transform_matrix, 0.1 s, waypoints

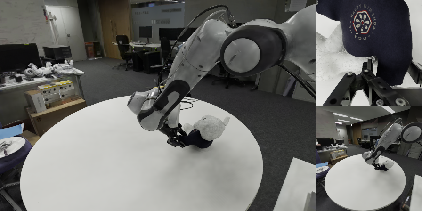R 568 -73 46, -43 -55 -71, -50 81 -32, 61. Camera 153 519 579, 64 -64 -43, -72 -70 -3
matrix: -0.754 -0.495 -0.431 0.568 -0.215 0.807 -0.551 -0.073 0.620 -0.323 -0.715 0.046; gripper: 0.061

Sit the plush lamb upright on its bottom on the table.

matrix: -0.759 -0.489 -0.430 0.574 -0.216 0.812 -0.543 -0.062 0.615 -0.319 -0.722 0.059; gripper: 0.087
